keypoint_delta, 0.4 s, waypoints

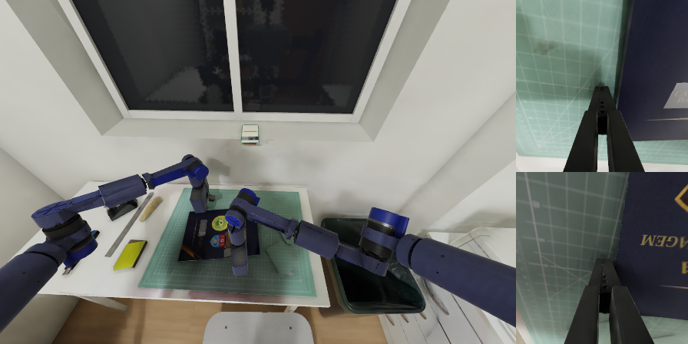R -62 693 253, 0 100 0, -11 0 99, 0. L -249 695 487, 0 100 0, 11 0 -99, 0. Base. Camera 713, 0 69 72, 100 0 0

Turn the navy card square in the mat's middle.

R508501515508501501504501500 L486499496502501500498501499 B500500499
